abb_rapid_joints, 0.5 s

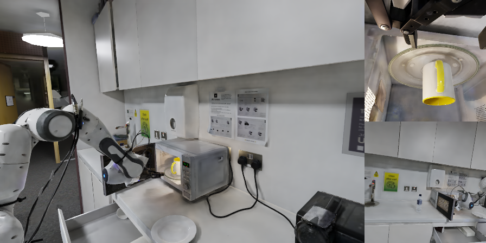R joints 0 16 4 -120 -158 147 -15, 728 24 114, 96 -14 -26, 14 99 1, 84. Camera -84 -735 568, 81 58 -14, 58 -82 -3
MoveAbsJ [0.1,16.3,4.0,-119.7,-158.1,147.2,-15.3], vmax, fine, tool0;
g_MoveTo 84.3;

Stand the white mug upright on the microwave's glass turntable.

MoveAbsJ [-2.8,15.5,7.3,-121.2,-158.9,145.7,-15.5], vmax, fine, tool0;
g_MoveTo 83.4;
